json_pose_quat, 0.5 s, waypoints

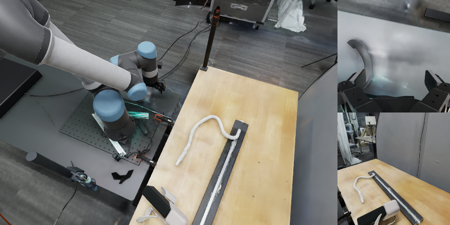R 52 251 51, 0 0 -100, 97 23 0, 84. Camera 379 -268 845, -20 47 -86, 91 40 0
{"arm": {"position": [0.052, 0.251, 0.051], "rotation": [0.001, -0.621, -0.784, 0.002], "gripper": 0.084}}

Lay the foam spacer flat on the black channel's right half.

{"arm": {"position": [0.017, 0.247, 0.045], "rotation": [-0.020, -0.613, -0.790, 0.016], "gripper": 0.051}}
